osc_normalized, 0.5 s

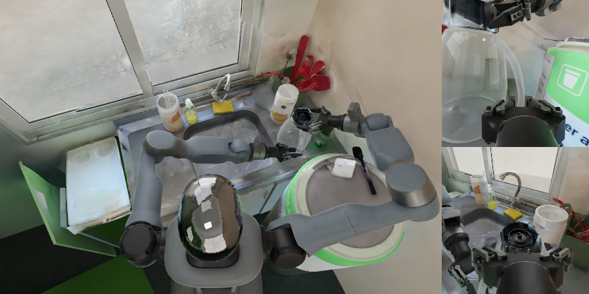R 532 -384 189, 48 70 -53, 83 -56 0, 103. L 425 -394 64, 8 -97 -25, -98 -12 16, 20. Camera -103 -16 1119, 47 -1 -88, -2 -100 1

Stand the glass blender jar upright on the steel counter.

[0.028, 0.044, -0.036, 0.001, 0.007, 0.041, -0.21, 0.000, 0.000, 0.000, 0.000, 0.000, 0.000, 1.00]
